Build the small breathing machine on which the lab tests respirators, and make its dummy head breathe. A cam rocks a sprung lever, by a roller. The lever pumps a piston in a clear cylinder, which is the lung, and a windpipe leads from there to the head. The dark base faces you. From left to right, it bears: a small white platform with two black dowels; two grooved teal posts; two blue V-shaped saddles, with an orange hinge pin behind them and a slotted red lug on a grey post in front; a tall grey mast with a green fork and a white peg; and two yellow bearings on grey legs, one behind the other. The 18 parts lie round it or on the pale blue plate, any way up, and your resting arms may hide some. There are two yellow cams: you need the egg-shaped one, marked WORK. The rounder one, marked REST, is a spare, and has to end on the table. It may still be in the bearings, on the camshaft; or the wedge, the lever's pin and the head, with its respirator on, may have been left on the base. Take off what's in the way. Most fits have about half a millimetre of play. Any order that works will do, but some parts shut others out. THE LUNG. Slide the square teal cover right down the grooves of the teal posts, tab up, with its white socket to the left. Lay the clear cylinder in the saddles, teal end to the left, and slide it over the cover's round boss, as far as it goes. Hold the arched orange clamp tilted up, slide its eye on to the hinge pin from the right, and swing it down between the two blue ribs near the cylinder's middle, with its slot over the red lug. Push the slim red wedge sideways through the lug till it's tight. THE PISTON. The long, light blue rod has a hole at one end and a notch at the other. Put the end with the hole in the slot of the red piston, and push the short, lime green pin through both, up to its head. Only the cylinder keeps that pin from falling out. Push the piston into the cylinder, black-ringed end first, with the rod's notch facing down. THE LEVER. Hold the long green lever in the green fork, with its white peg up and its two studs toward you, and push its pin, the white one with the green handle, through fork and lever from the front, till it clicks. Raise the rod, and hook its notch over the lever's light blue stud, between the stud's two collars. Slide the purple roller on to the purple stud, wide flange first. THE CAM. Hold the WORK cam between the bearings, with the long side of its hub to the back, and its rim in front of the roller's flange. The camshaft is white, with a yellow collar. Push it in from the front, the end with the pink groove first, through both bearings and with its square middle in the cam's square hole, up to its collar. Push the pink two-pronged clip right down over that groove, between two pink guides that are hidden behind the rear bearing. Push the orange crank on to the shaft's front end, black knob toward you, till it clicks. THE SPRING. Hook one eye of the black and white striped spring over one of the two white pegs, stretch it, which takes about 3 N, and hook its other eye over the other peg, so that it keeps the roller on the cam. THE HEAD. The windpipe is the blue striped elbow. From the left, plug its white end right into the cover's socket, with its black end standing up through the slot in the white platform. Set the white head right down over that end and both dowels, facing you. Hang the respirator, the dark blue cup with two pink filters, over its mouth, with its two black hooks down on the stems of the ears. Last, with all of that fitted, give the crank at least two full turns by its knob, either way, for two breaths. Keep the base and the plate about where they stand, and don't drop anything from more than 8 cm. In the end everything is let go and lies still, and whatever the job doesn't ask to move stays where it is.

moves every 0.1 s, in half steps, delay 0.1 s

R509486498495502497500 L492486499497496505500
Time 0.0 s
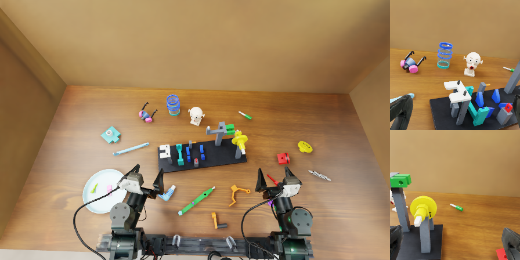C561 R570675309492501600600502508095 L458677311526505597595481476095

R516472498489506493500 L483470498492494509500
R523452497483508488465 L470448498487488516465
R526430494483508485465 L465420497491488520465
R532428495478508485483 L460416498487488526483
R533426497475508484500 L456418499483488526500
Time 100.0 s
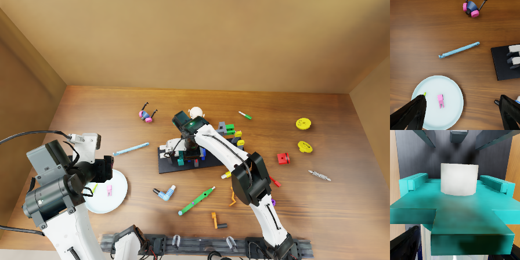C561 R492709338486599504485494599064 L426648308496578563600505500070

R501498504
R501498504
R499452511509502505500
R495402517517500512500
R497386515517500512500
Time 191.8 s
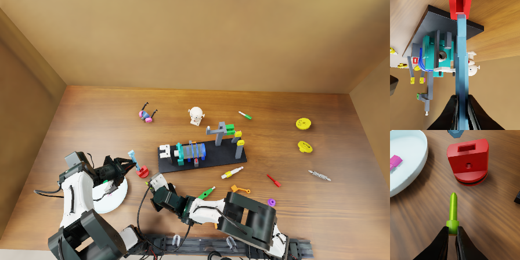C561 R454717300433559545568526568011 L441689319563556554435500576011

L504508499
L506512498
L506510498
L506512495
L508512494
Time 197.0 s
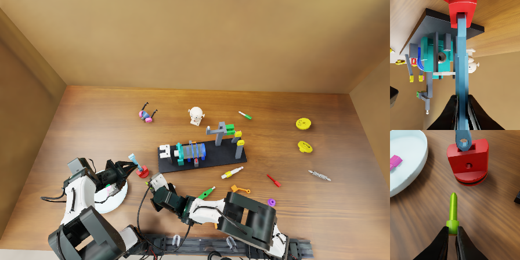C561 R454717300433559545568526568011 L441693318564550558433499575011

L510518500491504502490
L510520500490504500490
L507512502493502501490
L502506503496500501490
L502506503
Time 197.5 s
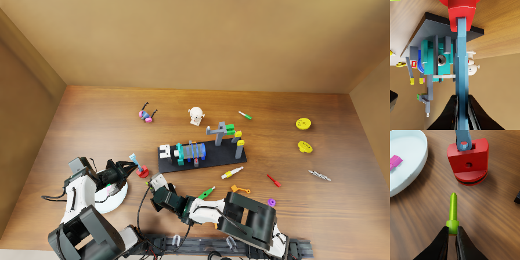C561 R454717300433559545568526568011 L441694319564551558434498575011

L503506500
L504506499
L506506501
L506506501
L504506499
L504504499
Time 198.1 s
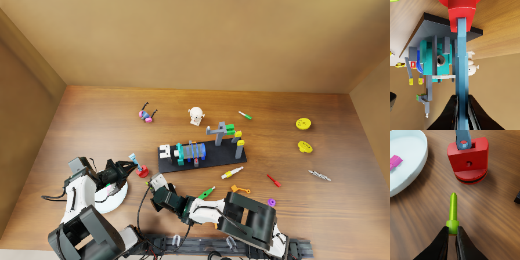C561 R454717300433559545568526568011 L441694319563552558434498575011

L504504499
L503502500
hold
hold
hold
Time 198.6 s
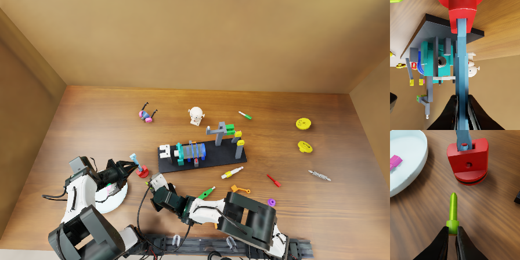C561 R454717300433559545568526568011 L442694319563553557434498575011

L497508500500500497490
L494514499499500496490
L496516498
L496514498
L496512498
L498516497
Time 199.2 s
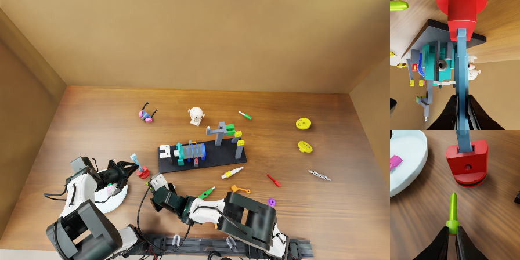C561 R454717300433559545568526568011 L442697319565553555434502575011

L499516496
L499514496
L499512496
L499510496
L498504497504498499490
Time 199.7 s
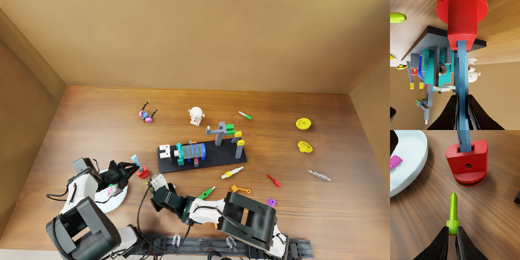C561 R454717300433559545568526568011 L442699319565553555434502575011

L499498498506498501490
L499498498
L498498497
L496498495
L496498495
